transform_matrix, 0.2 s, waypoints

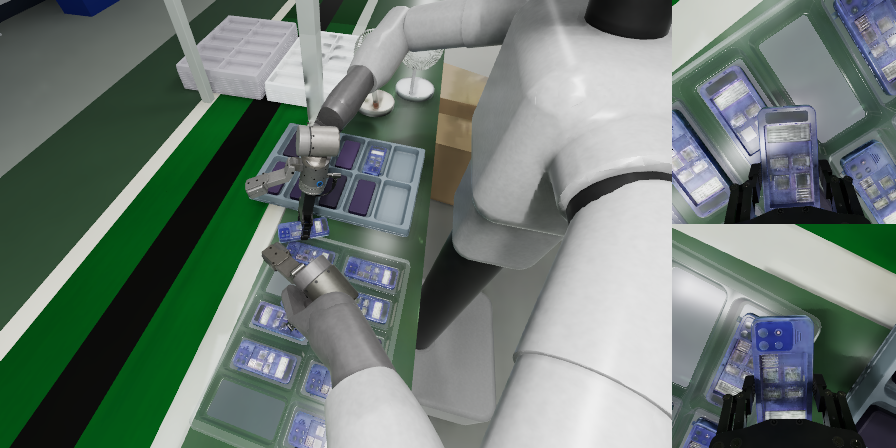R 401 8 69, 16 15 -98, 42 -90 -7, 55. L 325 217 64, 24 -16 -96, -54 -84 0, 55. Camera 205 425 714, 15 -56 -81, -97 -25 0
right matrix: 0.893 0.423 0.156 0.401 0.402 -0.903 0.150 0.008 0.204 -0.071 -0.976 0.069; gripper: 0.055
left matrix: 0.807 -0.538 0.242 0.325 -0.514 -0.843 -0.159 0.217 0.290 0.004 -0.957 0.064; gripper: 0.055

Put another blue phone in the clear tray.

right matrix: 0.921 0.352 0.166 0.396 0.330 -0.933 0.144 0.028 0.205 -0.077 -0.976 0.069; gripper: 0.014
left matrix: 0.846 -0.463 0.264 0.339 -0.443 -0.887 -0.134 0.251 0.296 -0.003 -0.955 0.065; gripper: 0.014
